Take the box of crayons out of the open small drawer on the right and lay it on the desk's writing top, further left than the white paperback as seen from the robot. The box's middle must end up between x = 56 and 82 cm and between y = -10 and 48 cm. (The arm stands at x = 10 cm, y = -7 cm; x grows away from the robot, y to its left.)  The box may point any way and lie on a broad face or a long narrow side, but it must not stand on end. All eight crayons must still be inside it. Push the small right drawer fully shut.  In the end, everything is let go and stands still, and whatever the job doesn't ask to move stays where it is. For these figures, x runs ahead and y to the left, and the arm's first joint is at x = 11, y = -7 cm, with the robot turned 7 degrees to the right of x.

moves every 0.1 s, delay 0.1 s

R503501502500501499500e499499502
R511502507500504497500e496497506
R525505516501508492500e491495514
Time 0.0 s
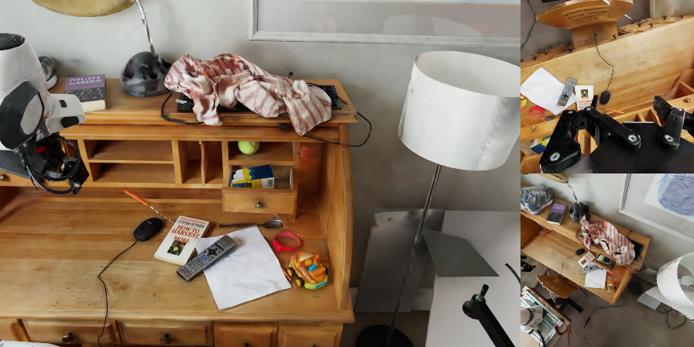C536 R395643433493597524405487527088e403575298

R542507526501513487500e486491524
R557510536502517483500e481488536
R568511544502520480500e480486548
R576511551503522478500e482485558
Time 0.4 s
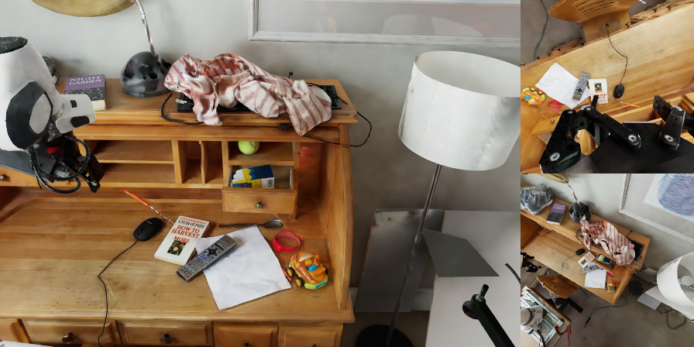C536 R409646439510596526408499539088e400573304

R581512556504523478500e487485568
R584515559505522479500e495487574
R585518562507520481500e505489578
R583522563509517484500e516493580
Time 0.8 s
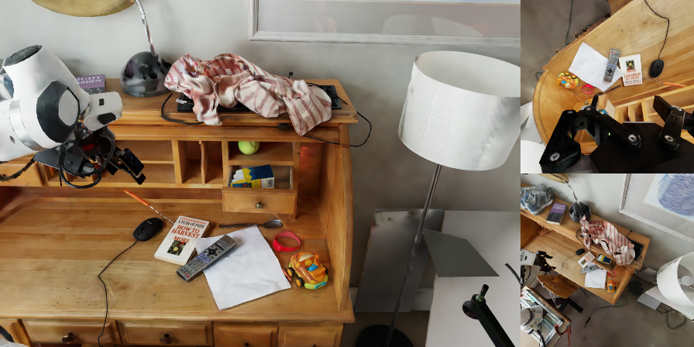C536 R434651454537589526421516559088e397570320

R580525563510515487500e527497578
R575529561512512491500e538501573
R570531559514510495500e548505567
R564531556516508500500e556509558
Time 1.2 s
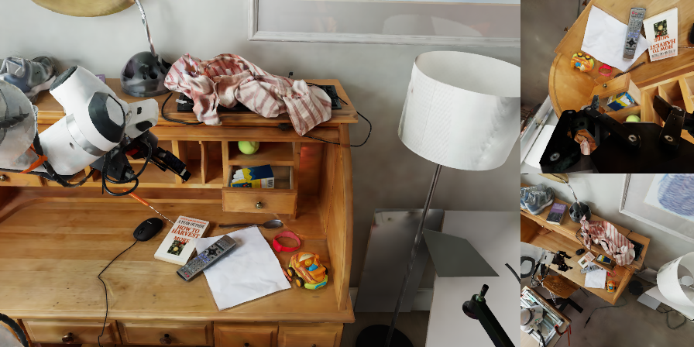C536 R459661471553579530433517572088e406569341

R558531552517507503500e561512549
R552528547518506506500e563515540
R547524541519505508500e564517530
R543517536520504510500e565518519
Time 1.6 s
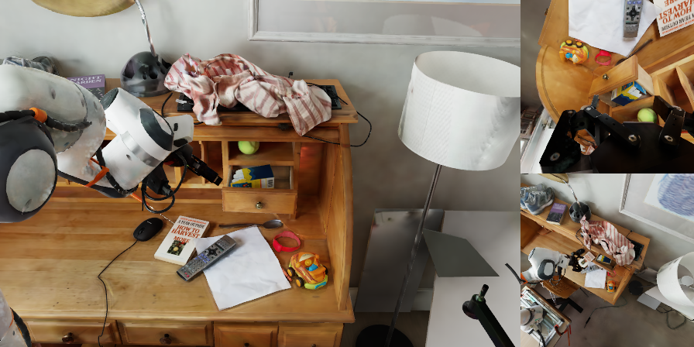C536 R472670480552577538436505577088e419572352

R540511532520503512500e564518510
R535506526519503512500e558518504
R527501522516502511500e549517500
R519498518513502508500e538514498
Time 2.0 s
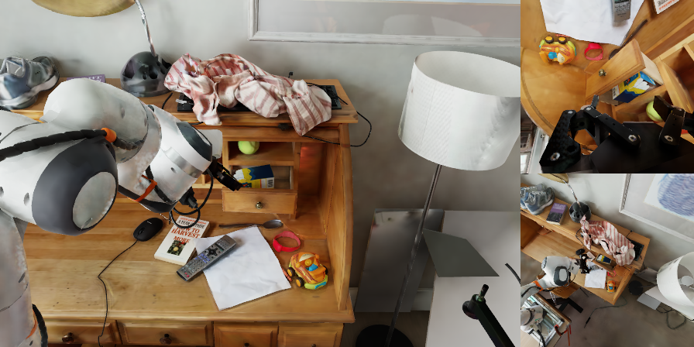C536 R485674487545574550440484578088e434576355

R511495515510501506500e526510498
R506494512507500503500e516506499
R502493509504500502500
R501493506
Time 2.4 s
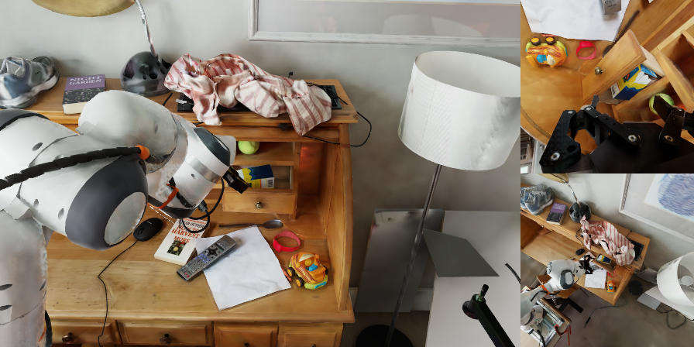C536 R486674489542573553441477578088e440578355

R501493505
R502493503
R503495502
R503497501
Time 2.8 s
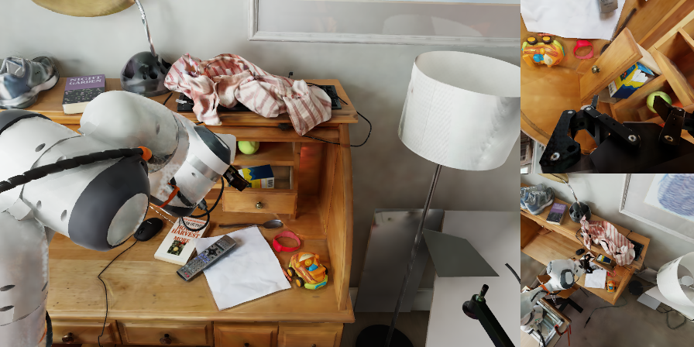C536 R486673490542573554441476577088e441578354

hold
hold
hold
hold
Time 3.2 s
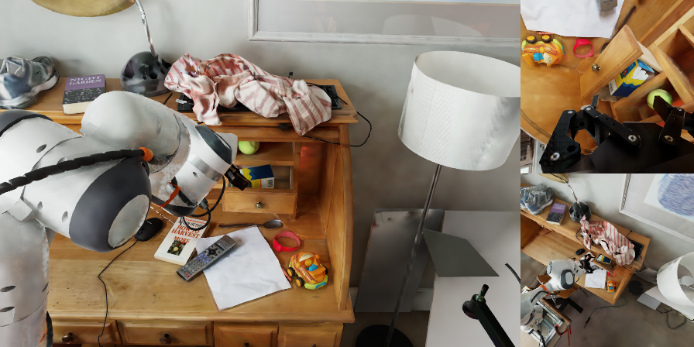C536 R487673490542573555441476577088e441579354

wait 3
R500502503501500498494
R501503505501500497494
R503509512502501494490
R505513518503501491494
R508519526503503488500
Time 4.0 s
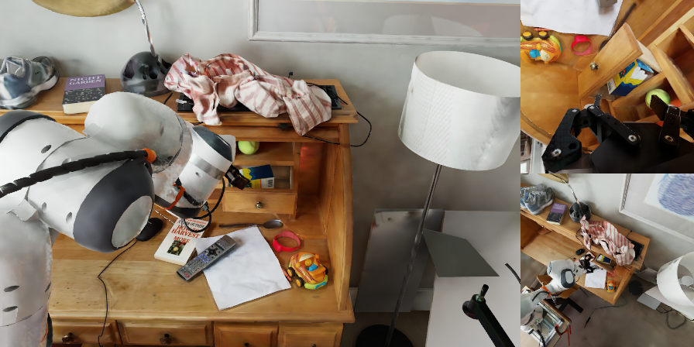C536 R487674492545569557439477576076e443580356

R510522532503504486500
R511522535503505488500
R512521536503506490500
R513519533502507493500
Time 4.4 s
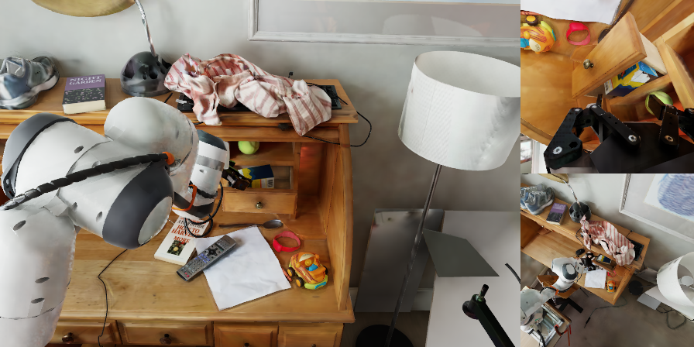C536 R489679499555561558439482577076e447585363

R514517531501507496500
R513516526500508499500
R513515523499508500500
R512516518498508502500
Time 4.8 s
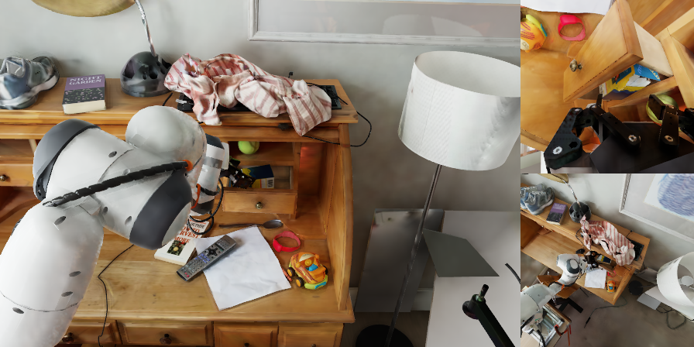C536 R492683507560558555444481581076e451592369

R510517514497508503500
R508517510496507504500
R507516507495506503500
R506515505494505503500
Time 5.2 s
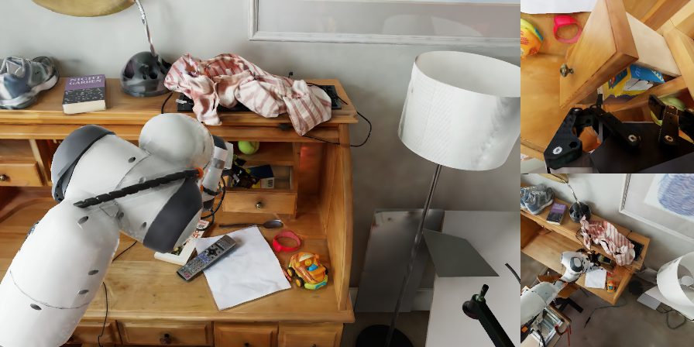C536 R495686511561560551451478584076e454597373

R505514504494505502500
R503512502494504501500
R500509501495502500500
R499508500495501500500
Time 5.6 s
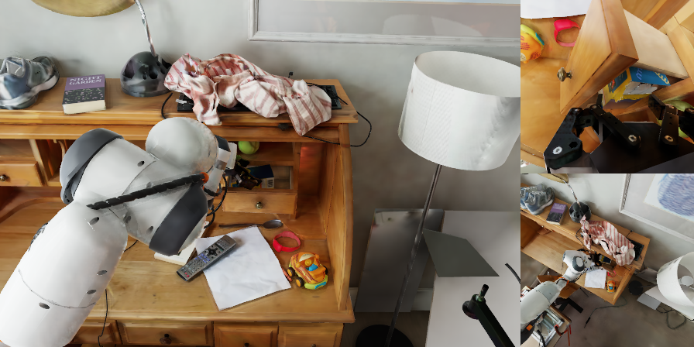C536 R497688512561562549453478586076e455599374

R499506499495501500500
R499506499495501500500
R499506499495501500500
R498505499496501499500
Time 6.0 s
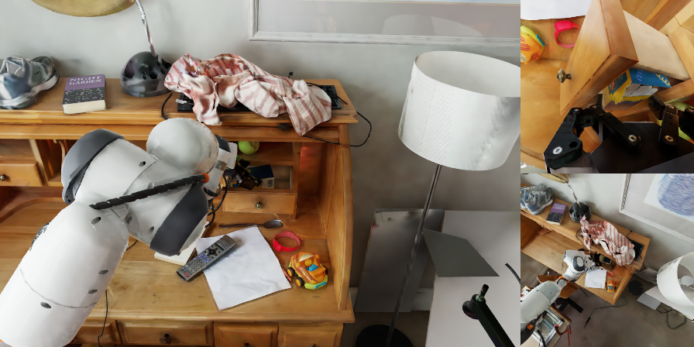C536 R497689512561563548454480586076e455599375

R498503500
hold
hold
R502500499
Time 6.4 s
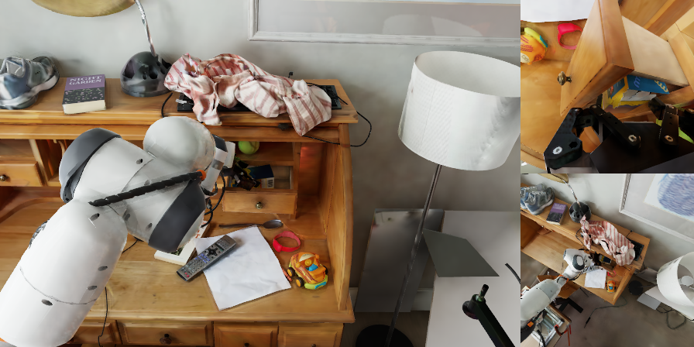C536 R496690512562564546454482587076e454599376

R502500499
hold
hold
hold
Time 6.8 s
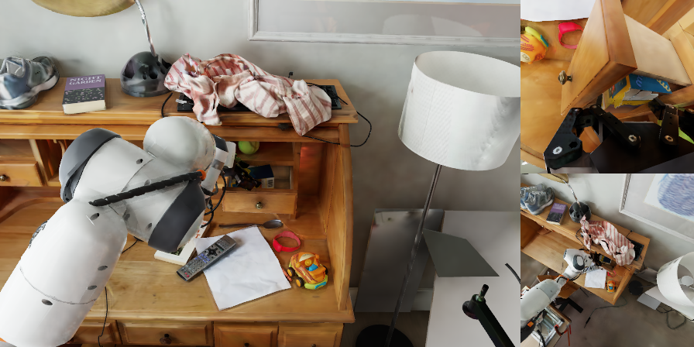C536 R496690512562564546454483587076e454599376

hold
R499499499500500501460
R499499499500500501460
R499499499500500501460
R500500499500500500460
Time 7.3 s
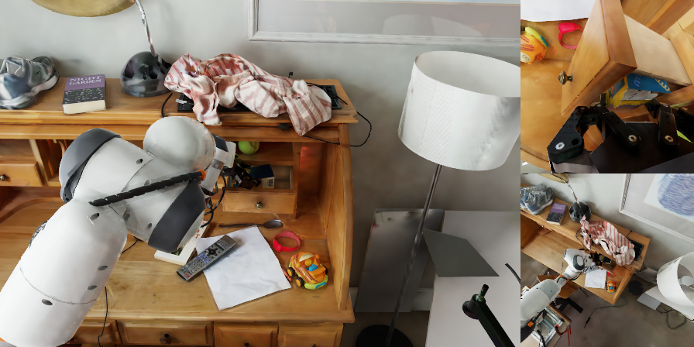C536 R496690512562564545454482587064e454599376

R499500499500499500460
R499500499500499500460
R499500499500500500460
hold
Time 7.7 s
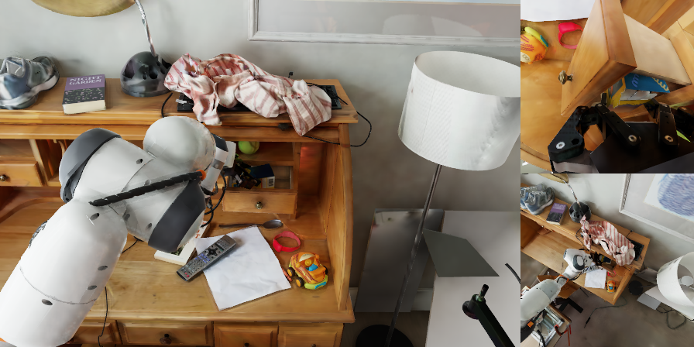C536 R496690512562564545454482587064e454599376

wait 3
R500498498503500500490
R501497497506500500490
R502494496511501500490
R503491494515502500490
R504489492518502500490
R504488490519503500490
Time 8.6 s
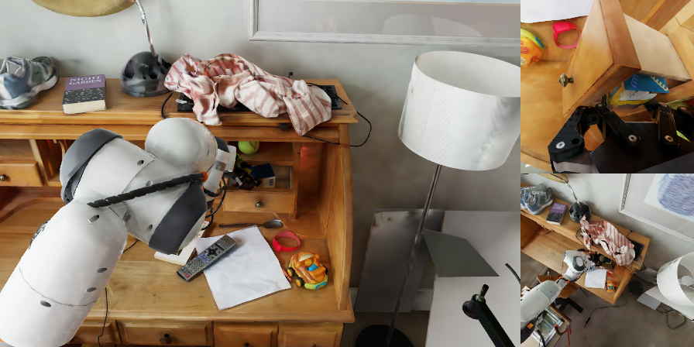C536 R497689511563558552456471585063e455598374

R504486489520503500490
R503484488520504501490
R502481485519504503490
R501478482518505504490
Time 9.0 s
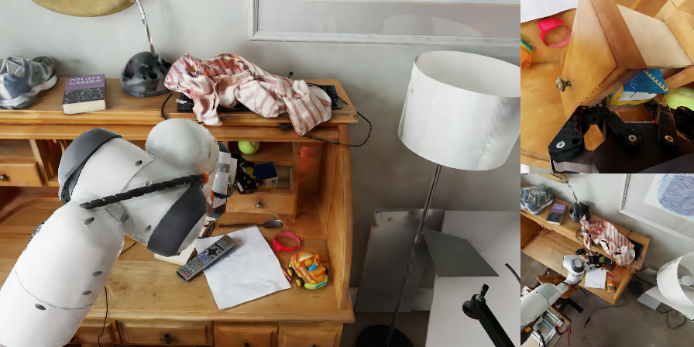C536 R499687510564550558460458581063e455597372

R500473479515504504490
R498468477512504504490e494477472
R496462477509502504490e492475469
R496458477507501503490
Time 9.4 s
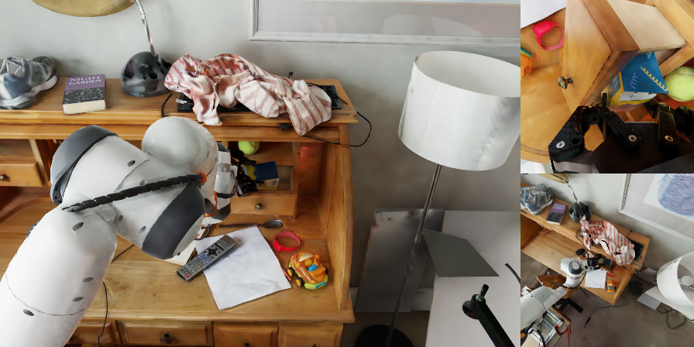C536 R499680504564547561466446577063e454592365

R496458477503500502490
R493459477500499502490
R489463474496496500490e470469475
R487465472492494497490e466468476
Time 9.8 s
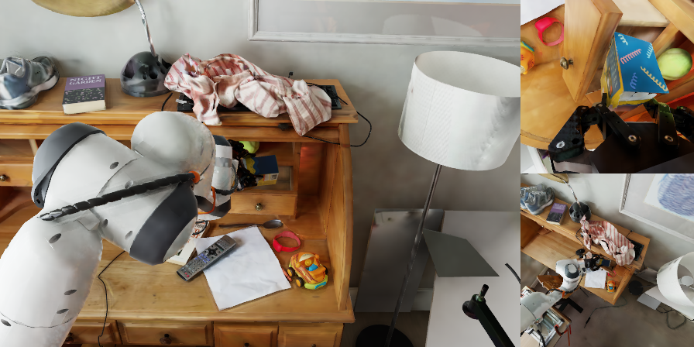C536 R498672500561549562467445577063e452587359

R488474474491494495490
R491481477492495495490
R493486482493496495490
R494488485494496496490
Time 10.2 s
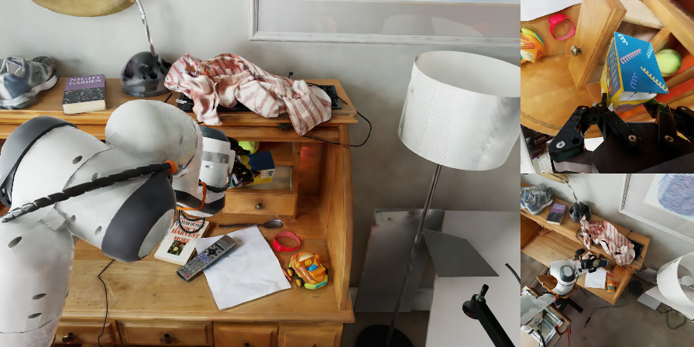C536 R495668494559553561460454579063e447582355

R496488488496497497490
R496487489497497497490
R497487490497497496490
R497487492498498497490
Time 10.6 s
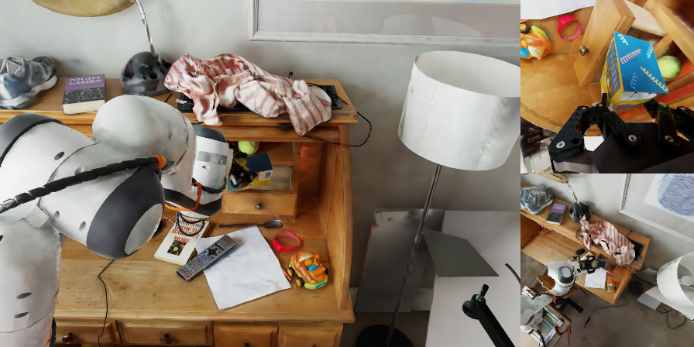C536 R494668491558555560456458580063e444580353

R498487494
R499488496
R500488497
R501488497
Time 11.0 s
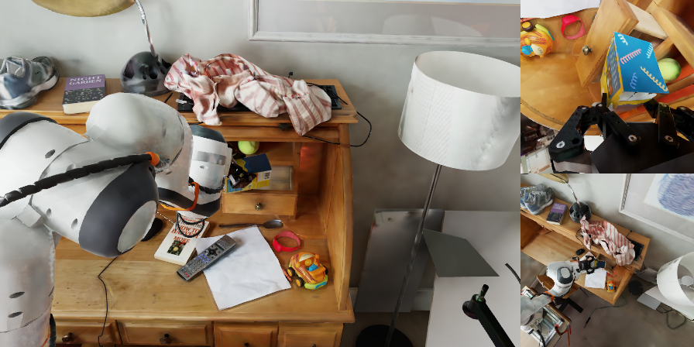C536 R493668491558555560455459580063e443579353

R501489497
R501492497
R500496498
hold
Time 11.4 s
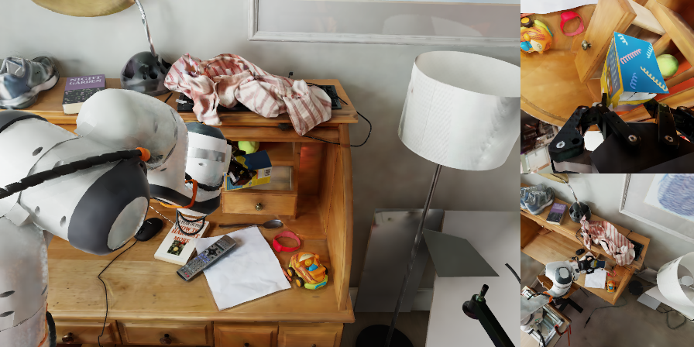C536 R493664490558554561455460579063e441578353

hold
R501502501
R501501501
R501501501
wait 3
R500501502
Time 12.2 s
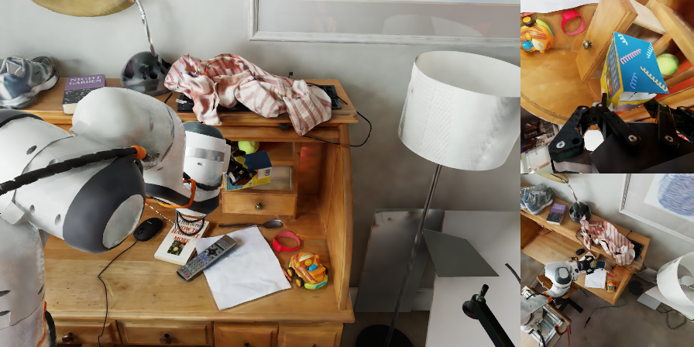C536 R493665490559554560455460580063e440577352

R500501502
R495501501
R490501501499499500490
R476501498497499499490
R463501496496498499490
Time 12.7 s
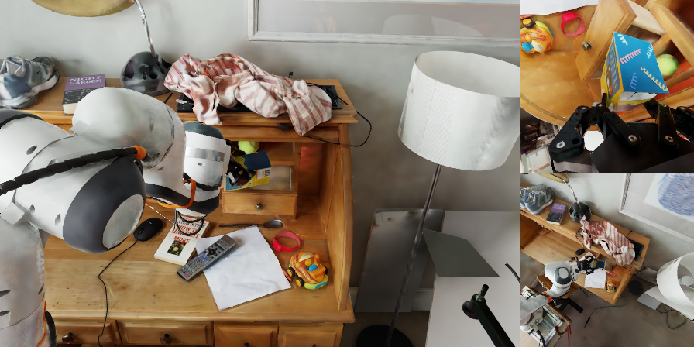C536 R490666490557555561456459580063e438576352

R443500491493497497490
R430498487491496495490
R421499482490495493490
R417501479489495492490
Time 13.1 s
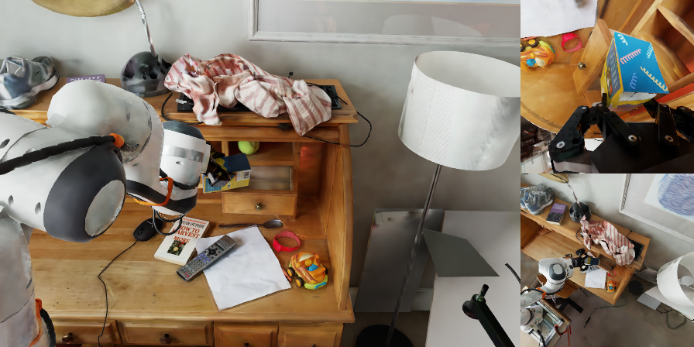C536 R469667489553560560452463580063e427574352

R418507478490496491490
R420513479491497491490
R423520482492497491490
R427526484492498492490
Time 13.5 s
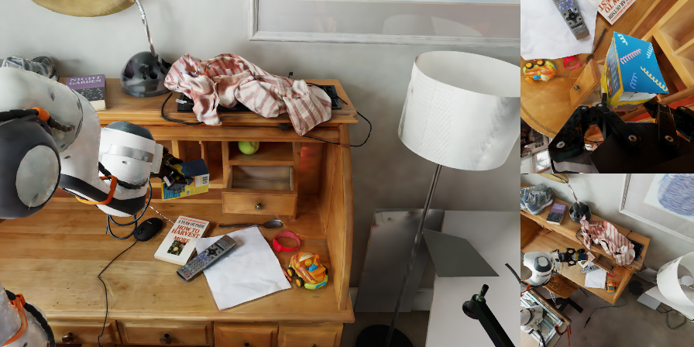C536 R442672484552563558447471579063e412571352

R429530487493499493490
R428533491494499495490
R425535494495499496490
R422537497495498498490
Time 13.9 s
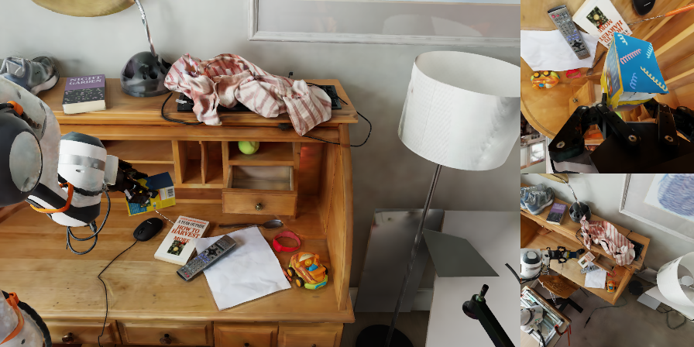C536 R423680480556562555445478580063e411572354

R420539500495497500490
R420540503495497500490
R421540506495497500490
R420540507495497500490
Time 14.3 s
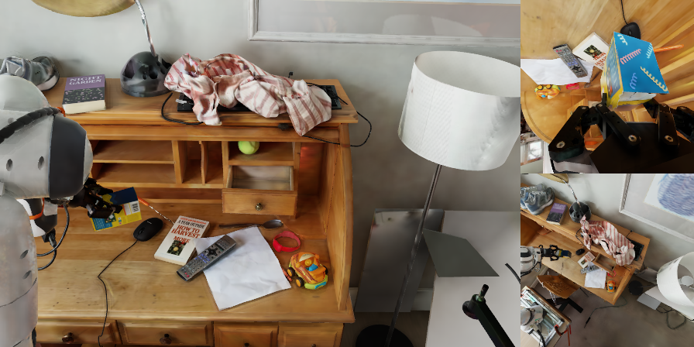C536 R399690477555564553443482580063e419577365

R421542507495497499490
R423543507495497499490
R434548507496497498490
R445553508496498498490
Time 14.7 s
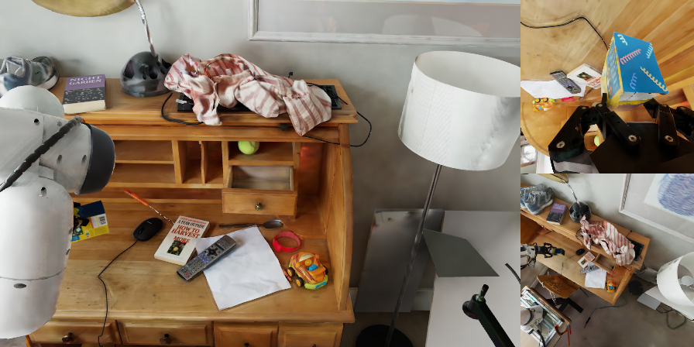C536 R374703476553567552440486579063e419589383

R465556508497499498490
R479557509
R491554509
R496551508
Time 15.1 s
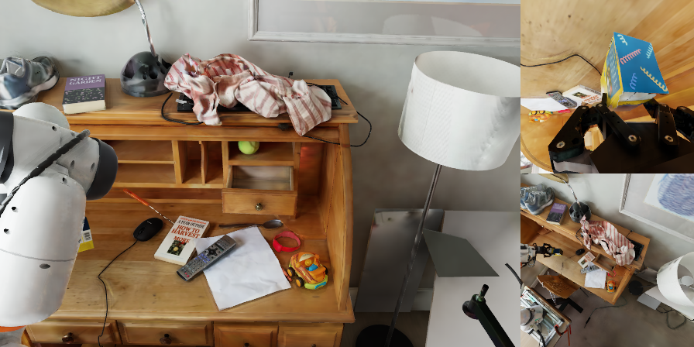C536 R368718476552569550440487579063e416599393

R497540507
R495531506501499497490
R494521505501499497490
R494514505502499496490
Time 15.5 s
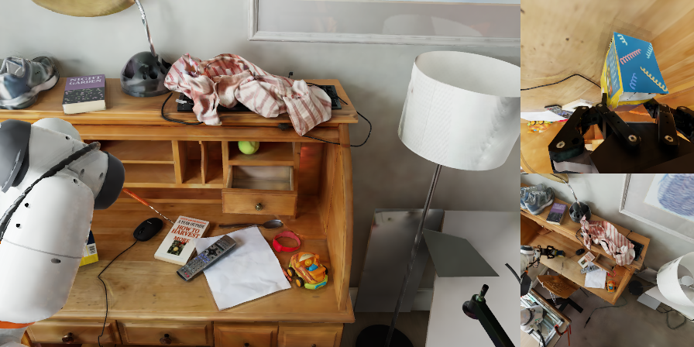C536 R368729476552570549441488580063e416606399

R494508505502499496490
R495505504502499496490
R495504504502499497490
R496504504501499497490
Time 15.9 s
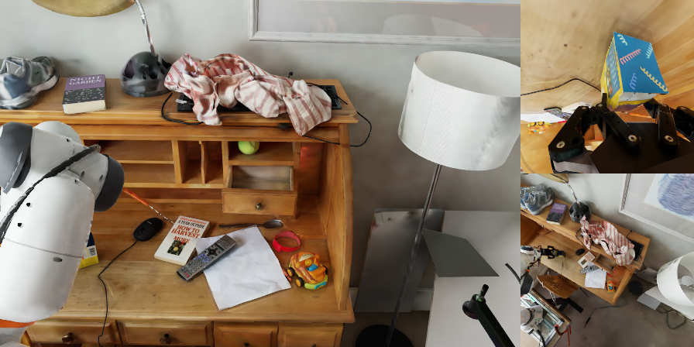C536 R368730477553569549441488580063e415608400

R496504504501499497526
R496504503501498497526
R496504502501498497526
R497505500500499498518
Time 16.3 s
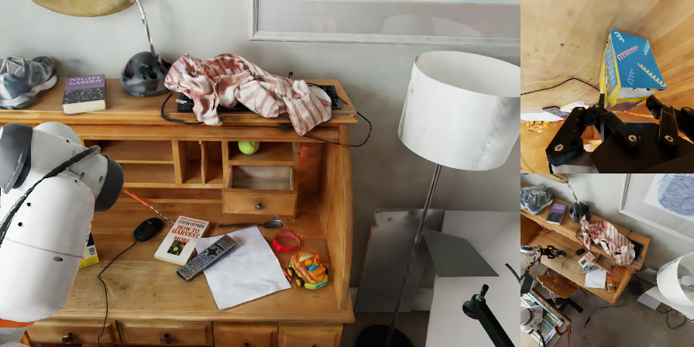C536 R367730478553567551440488579080e414609401

R499504499500500499509
R500502499
hold
hold
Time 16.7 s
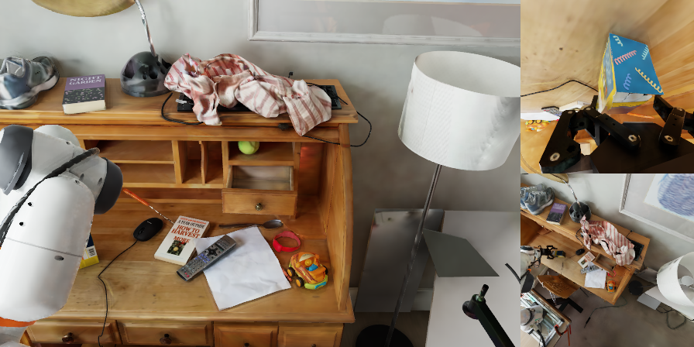C536 R367731478554567551439489579089e414610401

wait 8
R501494500
R501488500
R501472500
R501457499
R506442496
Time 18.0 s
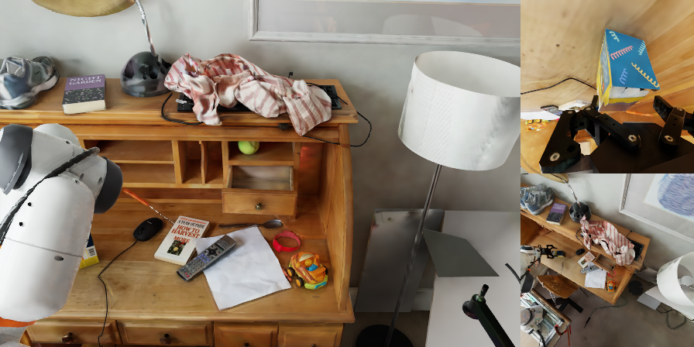C536 R366727479553567552440486579089e415607399

R513433493
R536440491498498500492
R556451490498496500492
R576469488498495502486
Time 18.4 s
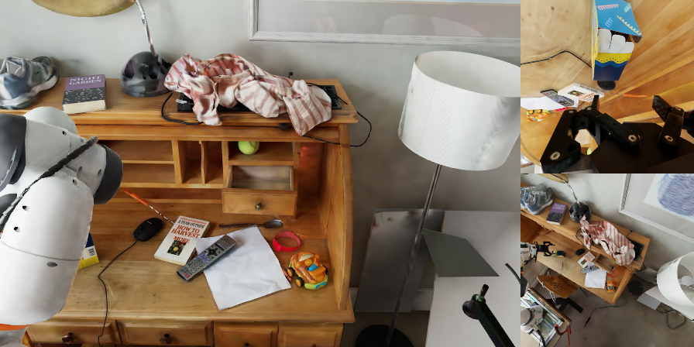C536 R374708481552567553440484579080e421596389

R588482487498494502493
R590488486498494502487
R588488488500493502493
R584488489501493501485
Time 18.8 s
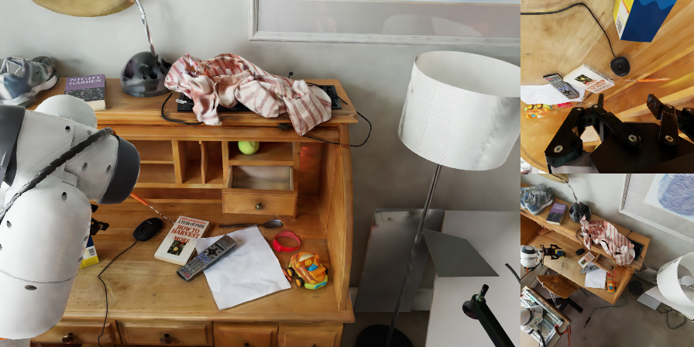C536 R399705481548569554440482578068e430587377

R581486490501492501490
R580487490501493500483
R579487492501494500490
R579489493500495500480
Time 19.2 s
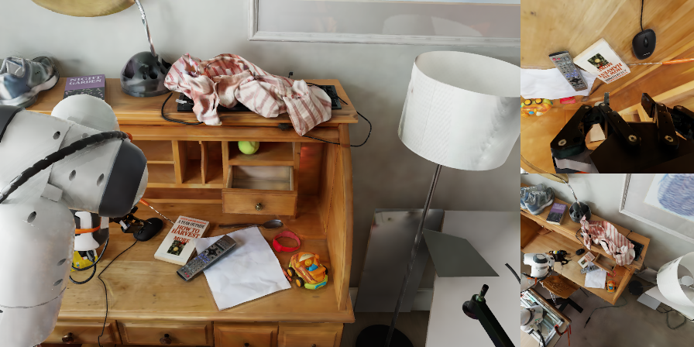C536 R425703480544569557437479575048e436581366

R579492494499495499489
R579494496499496499477
R579493499500496499487
R579493502500496500476
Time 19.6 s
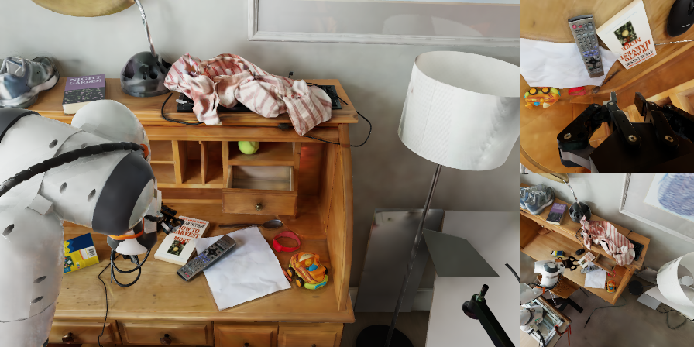C536 R451702478545569557437480575027e441580359

R579494504500496501486
R575496508500496501478
R572499512500496502487
R554501522500495502488
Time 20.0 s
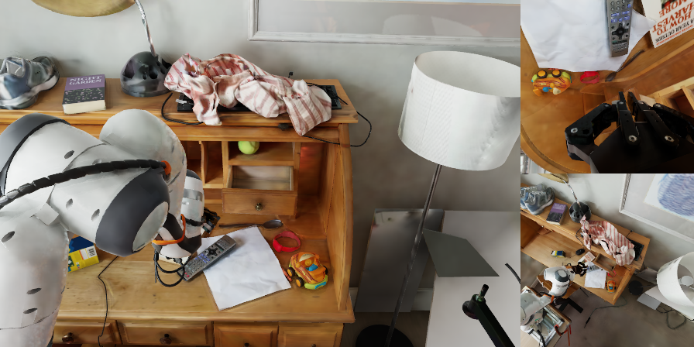C536 R476700477546568556437481575005e448583356

R539502531500495503495
R521503534500495503500
R510503533500496503500
R502504525500497503500
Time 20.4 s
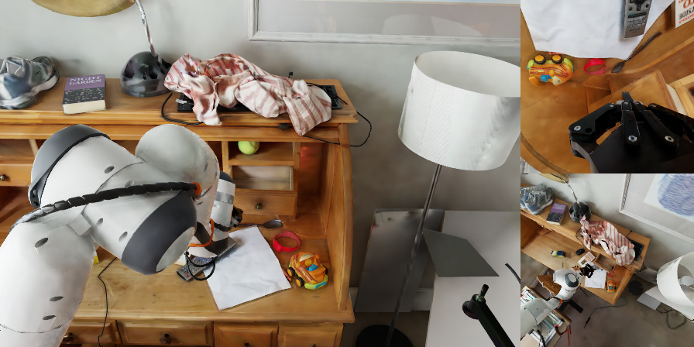C536 R488700483545568557436480574000e455588357

R498503517500497502500
R498502510
R499501506
R500501505
